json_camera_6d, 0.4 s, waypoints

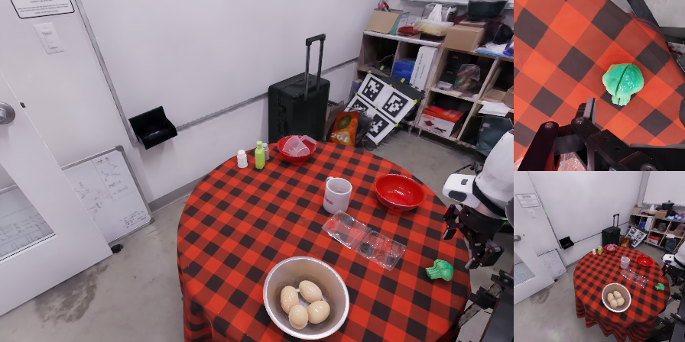R 495 201 686, 4 78 63, 9 62 -78, 80. Camera 719, -4 -78 -63
{"arm": {"position": [0.495, 0.201, 0.686], "rotation": [0.995, -0.089, 0.040, 0.087, 0.621, -0.779], "gripper": 0.080}}

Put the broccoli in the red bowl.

{"arm": {"position": [0.495, 0.257, 0.737], "rotation": [0.997, -0.078, 0.028, 0.071, 0.626, -0.777], "gripper": 0.080}}
